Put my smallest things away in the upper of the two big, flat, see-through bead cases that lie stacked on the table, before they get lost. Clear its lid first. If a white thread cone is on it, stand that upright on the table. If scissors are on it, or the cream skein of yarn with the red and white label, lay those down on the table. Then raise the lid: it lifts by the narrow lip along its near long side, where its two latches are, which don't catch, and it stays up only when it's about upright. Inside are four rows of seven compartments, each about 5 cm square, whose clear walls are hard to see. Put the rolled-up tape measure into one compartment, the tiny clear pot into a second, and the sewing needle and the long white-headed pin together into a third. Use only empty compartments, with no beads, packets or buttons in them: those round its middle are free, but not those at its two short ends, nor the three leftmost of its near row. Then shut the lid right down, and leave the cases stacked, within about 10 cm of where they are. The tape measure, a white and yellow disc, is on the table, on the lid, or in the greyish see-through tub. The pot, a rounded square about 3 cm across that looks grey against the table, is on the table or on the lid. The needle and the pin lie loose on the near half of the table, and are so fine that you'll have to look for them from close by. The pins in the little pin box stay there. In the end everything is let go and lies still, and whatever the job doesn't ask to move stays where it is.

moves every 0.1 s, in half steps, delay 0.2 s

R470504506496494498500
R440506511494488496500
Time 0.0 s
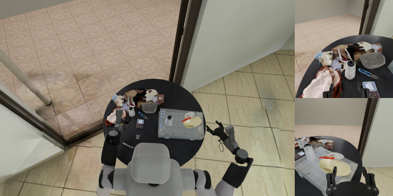C558 R609770370461528588591497541071e596784249 L454801399512555582599499486071e431795271

R429506514494486494500
R429506514492486494500e522484499
R427506516492486494500e528484503
R427510512492486494500
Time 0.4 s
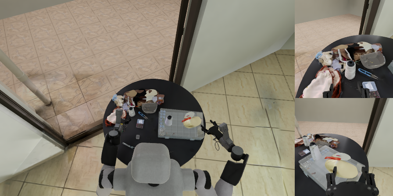C558 R595772373454534582587497549071e598783250 L454801399512555582599499486071e431795271

R427508512494486494500
R427504514494486494500
R429504514494486494500
R429504514494484494500
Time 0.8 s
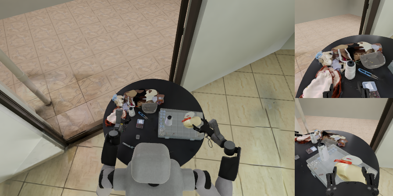C558 R582774375449540576583497556071e602781253 L454801399512555582599499486071e431795271

R427504514494484494500
R429502516494486494500
R427502516494486494500
R427502514494486494500
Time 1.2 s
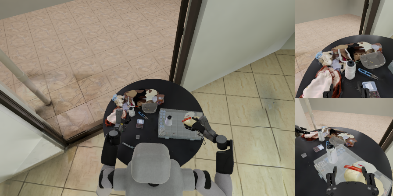C558 R568776378444546569577498564071e607780260 L454801399512555582599499486071e431795271

R433500511496486496500
R456496508498490498500
R466498508498494498500
R468502510498494496500
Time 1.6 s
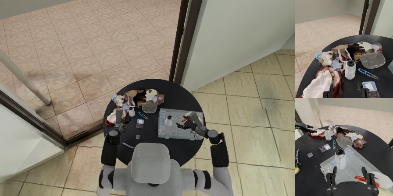C558 R556777380439550562571499571071e610780269 L454801399512555582599499486071e431795271

R468502508498492498500e515488527
R476500507498494498500e515488523
R482502505
R484500505498498498500
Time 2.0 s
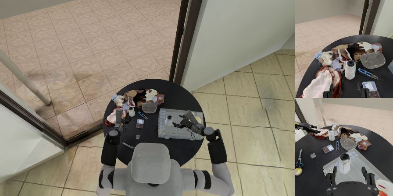C558 R550778381438552558568499574071e611779274 L454801399512555582599499486071e431795271

R486500503
R488498505500498498500
R488500503e513488511
R490500505500498500500e514486509
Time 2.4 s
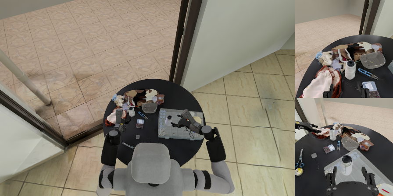C558 R547778382437554556567500574071e612778277 L454801399512555582599499486071e431795271

R490502503498496498500
R494502502
hold
hold
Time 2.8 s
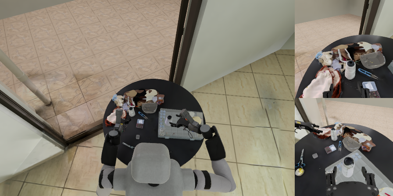C558 R545778382437554555566500576071e614776278 L454801399512555582599499486071e431795271

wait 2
R485520513
R471542526
R465546526
R469540522
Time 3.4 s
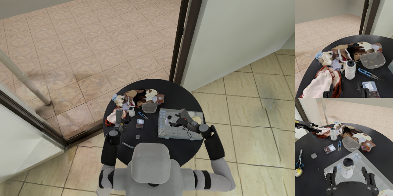C558 R542782385437555555566499575071e613777280 L454801399512555582599499486071e431795271

R477528515
R485520511
R492508508500500500494
R496502502500500500494
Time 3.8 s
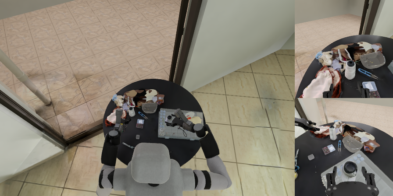C558 R538789389437555555565500576070e610780283 L454801399512555582599499486071e431795271

R498500502500500500488
R500500500500500502488
R500500500500500502488
R500500500500500500488
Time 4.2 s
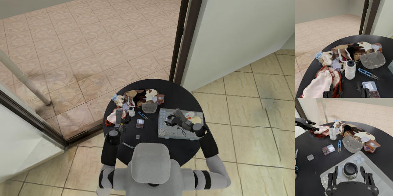C558 R537789389437554555565500576055e610780283 L454801399512555582599499486071e431795271

R500500500500500500488
R500500500500500500488
R500500500500500500488
R500500500500500500494
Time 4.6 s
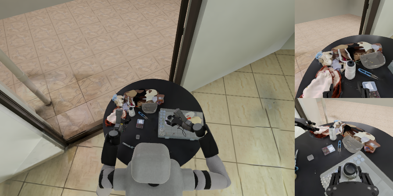C558 R537789389437555555566500576045e609780283 L454801399512555582599499486071e431795271

R500500500500500500494
R500482500500500500494
R500464500500500500504
R498450502
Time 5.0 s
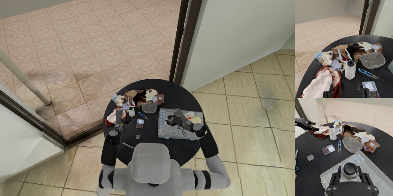C558 R537788389437555554566501575045e610780284 L454801399512555582599499486071e431795271

R500450502e515482519
R500468502e515484511
R502488502
hold
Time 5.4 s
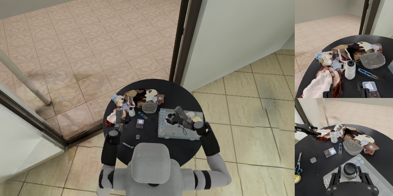C558 R537781389437554555566500575045e611779287 L454801399512555582599499486071e431795271

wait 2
R503490528502506500500
R509484558500514500500
R510478572500516500500
R504482548502508502500
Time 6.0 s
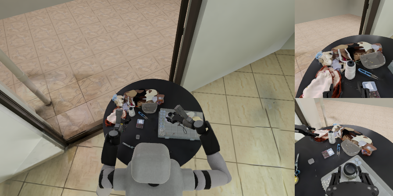C558 R539779396441555559570500571045e609778292 L454801399512555582599499486071e431795271

R505490550502508502500
R507498564500510500500e492490544
R508496574500512500500e491486551
R509496550502508500500
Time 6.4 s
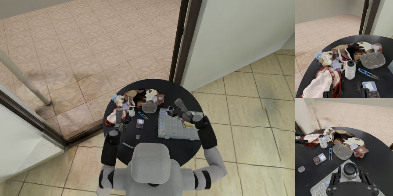C558 R540778406444555562574500567045e606779299 L454801399512555582599499486071e431795271

R504500548500506500500
R507508562500508500500
R510508574500510500500
R504506548500508502500
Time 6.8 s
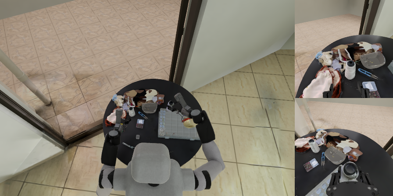C558 R542778418448555566578499562045e604777307 L454801399512555582599499486071e431795271

R504510546500508502500
R507522558500508500500e486490531
R509526568500510500500e484486537
R506514546500506500500
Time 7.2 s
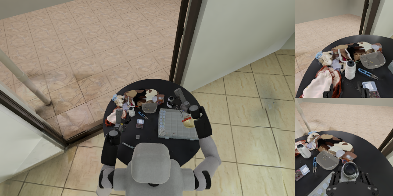C558 R543782429452554569582500557045e600776313 L454801399512555582599499486071e431795271

R502522540500506500500
R507534552500508500500
R505546558498510500500
R504528538500508500500
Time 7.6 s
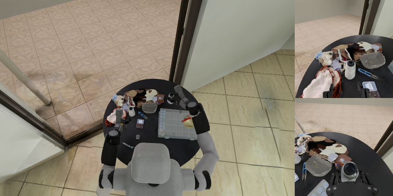C558 R545787439456554572585499552045e597775318 L454801399512555582599499486071e431795271

R500534530500506502500
R504550538500508502500
R504558536498508500500
R501540526498506500500
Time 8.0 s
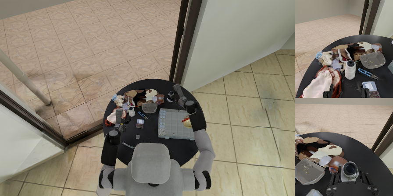C558 R547796449461554575588500547045e592775322 L454801399512555582599499486071e431795271

R501534514
R500534506
R500536502
R498532500
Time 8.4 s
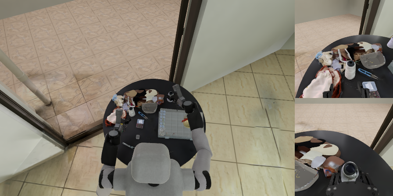C558 R547802452462554575589500545045e589775323 L454801399512555582599499486071e431795271

R498526500
R498522500500502500500
R498518500
R498516498
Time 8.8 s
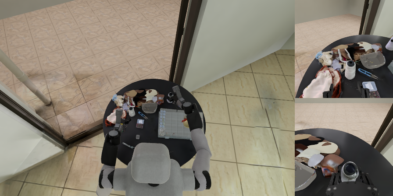C558 R547807452463554576590500544045e588776323 L454801399512555582599499486071e431795271

R500514498
R500516498
R500518498
R498514498
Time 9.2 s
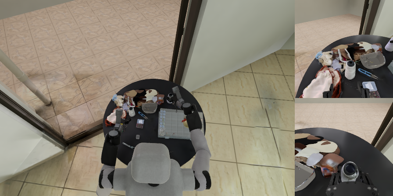C558 R547809452463554576590500544045e587777322 L454801399512555582599499486071e431795271

R498510498
R498504498
R500504498
R500504498
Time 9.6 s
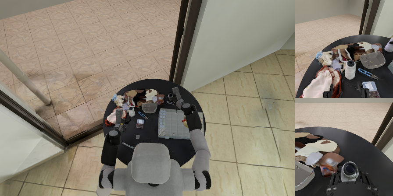C558 R547810452463554576590500544045e587777322 L454801399512555582599499486071e431795271

hold
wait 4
R498500500500500500524
R498500500500500500524
R500500500500500500516
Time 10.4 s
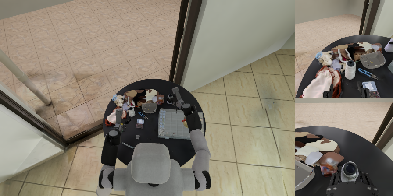C558 R547810452463554576590500544051e587777322 L454801399512555582599499486071e431795271

hold
hold
hold
hold
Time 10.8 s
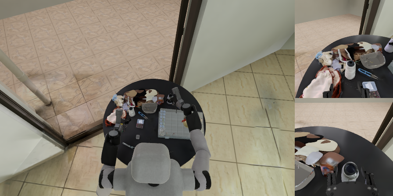C558 R547810451463554575590500544067e589777321 L454801399512555582599499486071e431795271

R507476486
R514452469
R520438463500498498500
R518442459
R504446456500486492500
R492454452497472484500
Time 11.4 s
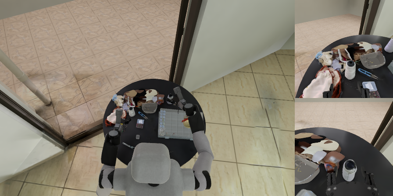C558 R549800445463555575589500545067e594776319 L454801399512555582599499486071e431795271

R494456452495470480500
R500454456497470480500
R504460456497470480500
R508464456495470480500
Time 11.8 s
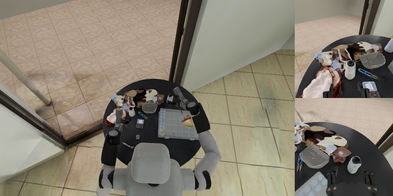C558 R546792434454563563577492564067e603769318 L454801399512555582599499486071e431795271

R512466455495470480500
R518466457497470480500
R522472459497470482500
R524474459497470482500
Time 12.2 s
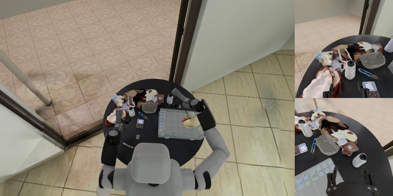C558 R547786423450572549558487580067e611758319 L454801399512555582599499486071e431795271

R528478461497472480500
R532480464497472480500
R534484466495472482500
R538486468495472482500
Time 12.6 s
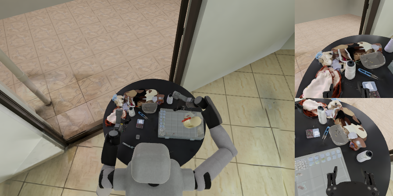C558 R551783413450580534536483592067e616749319 L454801399512555582599499486071e431795271

R541490470495472482496
R543490474495472482500e512448503
R545494476495472482500e516418501
R553492479497472480500
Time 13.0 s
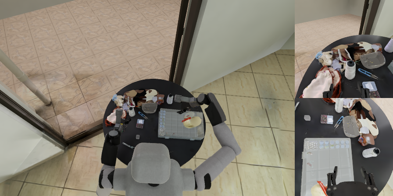C558 R558782406454587519512484598064e618740320 L454801399512555582599499486071e431795271

R559492485497472478500
R557492487497472480500
R558494495497472480500
R558496497497472480500
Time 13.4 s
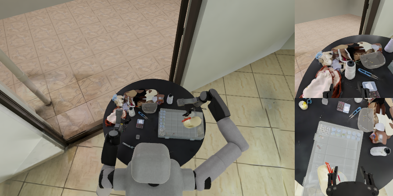C558 R569783400464593505484489598064e617721321 L454801399512555582599499486071e431795271

R556498501497474480500
R548498504497478482500
R540498506499484484500
R530498506499486488500
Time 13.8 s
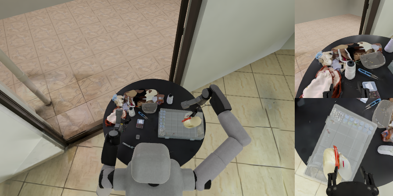C558 R577784399474596496466494594064e613709324 L454801399512555582599499486071e431795271

R522500507498488492500
R520500507500492494500
R518500505500494494500
R514500503500494496500
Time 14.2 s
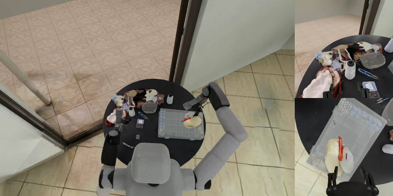C558 R582784400480598493457497590064e608703327 L454801399512555582599499486071e431795271

R512498505500494494500
R512498505500496496500
R512498503500496496500
R510498503
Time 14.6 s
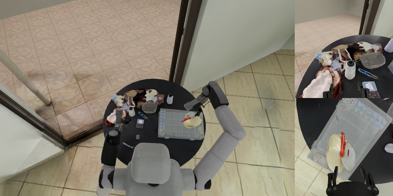C558 R585785400484598492453500588064e605702329 L454801399512555582599499486071e431795271

R502498504
hold
hold
hold
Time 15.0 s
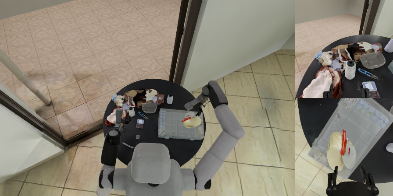C558 R585785400485598491452500588064e604702330 L454801399512555582599499486071e431795271

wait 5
R502524500
R502548502
R502558496
R502550496e512542505
R500536496e514540503
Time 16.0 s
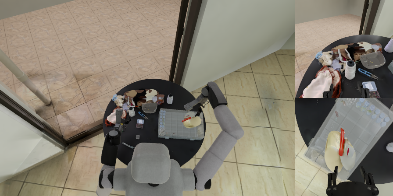C558 R586791401484598492453499588064e605704330 L454801399512555582599499486071e431795271

R494530496
R498518496498500500460
R500508496498500500460
R500502498500498500460
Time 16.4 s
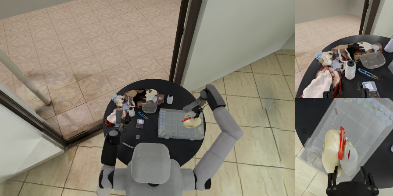C558 R585797401485598492453500588051e606709331 L454801399512555582599499486071e431795271

R500504496500498500464
R498506496498500500468
R500506496498500500474
R500504496498500500474
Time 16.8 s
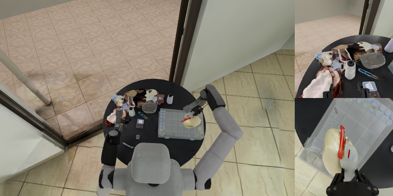C558 R585796401485598492453500588026e606709331 L454801399512555582599499486071e431795271

R500504496500500500474
R500486498
R500468498
R500454502
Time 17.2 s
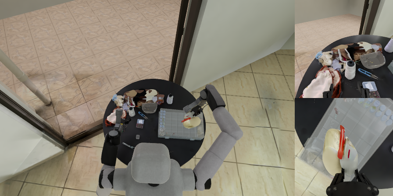C558 R585796400485598491452500588026e606708331 L454801399512555582599499486071e431795271

R500448506502500500477
R498466506502500502477
R500484508502500500477
R502492504
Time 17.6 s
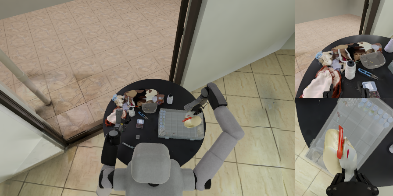C558 R585789400484598491452501588024e606706330 L454801399512555582599499486071e431795271

R500492504
R500492504
R498494504
R498494504
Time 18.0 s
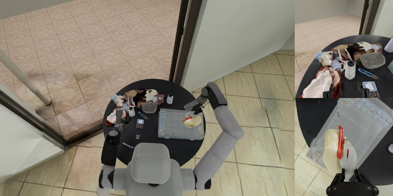C558 R586789400485598491452501588024e605705330 L454801399512555582599499486071e431795271

R500496502
hold
hold
hold
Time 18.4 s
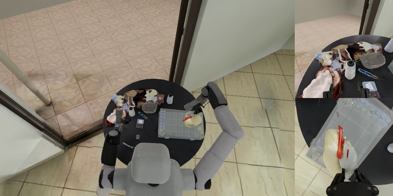C558 R585788401485598491452500588024e605705330 L454801399512555582599499486071e431795271

hold
R500486506500516502490
R501474510500532502490
R503468514502536502490
R501470514502536502490
R501472516502536502490
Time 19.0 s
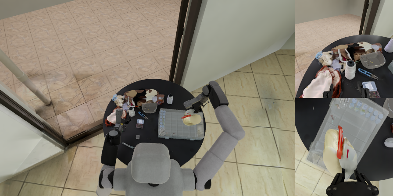C558 R585784402482598495469499595024e606703329 L454801399512555582599499486071e431795271

R501474516502536504490
R501476516502536504490e515508489
R503478516502536502490e516512491
R495482516500536506490
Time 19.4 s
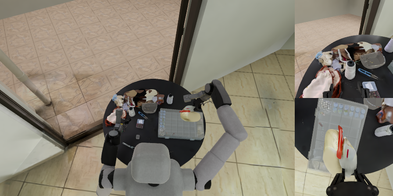C558 R586779406480598502497498600024e607701327 L454801399512555582599499486071e431795271

R497484518500536504490
R501484522502536502490
R499484522502536502490
R497486520502534504490
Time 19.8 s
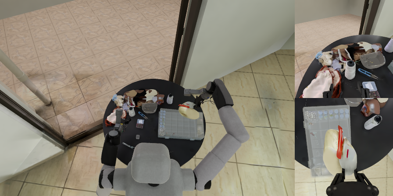C558 R586775410479597508524497597024e609702325 L454801399512555582599499486071e431795271

R497488522502534504490
R499492522500536504490
R499494522500536502490
R499498522502536502490
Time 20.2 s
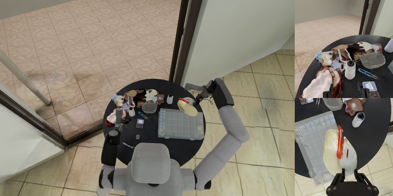C558 R586772415480597516552497585023e609702325 L454801399512555582599499486071e431795271

R497500522502536504490e502516506
R497506520500534504490e500520508
R495510522500534504490
R499512526500536504490
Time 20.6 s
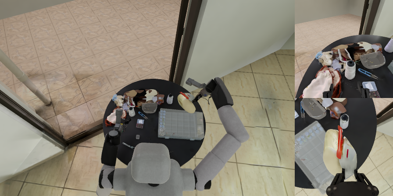C558 R586772420483596522571497570023e608703326 L454801399512555582599499486071e431795271

R497516528500536504490
R498534536498528502490
R496552544498520502490
R498560548498518502490
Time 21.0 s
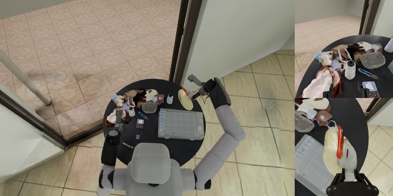C558 R586775427487596526586498550023e606708330 L454801399512555582599499486071e431795271

R497542528498512502490
R497546520500510500490
R499558526500512500490e473526523
R497574526498512502490e463534530
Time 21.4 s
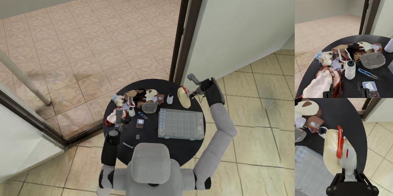C558 R587783434489595528591498541023e600714336 L454801399512555582599499486071e431795271

R503550516498508498490
R501554510498508500490
R499564514500510500490
R499572510498510500490
